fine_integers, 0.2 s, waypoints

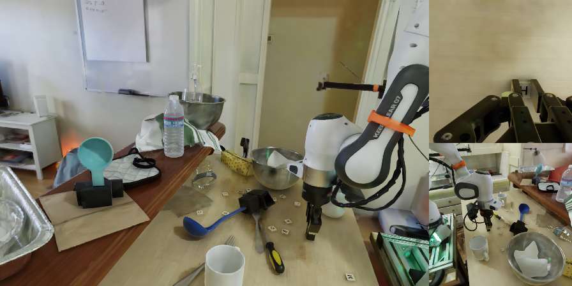R 307 -101 17, -3 0 -100, -2 100 0, 17. Camera 416 598 514, 24 -91 -34, -96 -27 4
30739,-10098,1731,349,-31076,-14,1740

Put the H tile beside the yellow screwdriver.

31160,-9978,1790,201,-31368,-11,795
